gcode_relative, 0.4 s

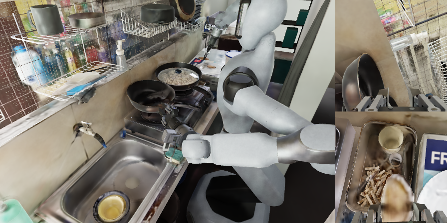R 388 -594 404, 31 6 -95, 16 -99 -1, 49. L 299 271 487, 79 -61 1, -22 -27 94, 30. Camera -82 953 998, 37 -73 -57, -89 -46 0

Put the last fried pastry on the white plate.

T1 G91 G1 X-2.4 Y-53.1 Z-25.6 A-0.3 B0.0 C-4.3 S47.3
T2 G91 G1 X0.0 Y0.0 Z0.0 A0.0 B0.0 C0.0 S31.0
